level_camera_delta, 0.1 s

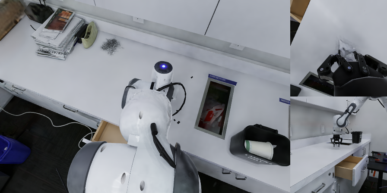R 69 839 367, 0 100 0, -32 0 95, 53. Camera 867, 0 90 43, 100 1 0

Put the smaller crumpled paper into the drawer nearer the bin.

R474478474500485499460
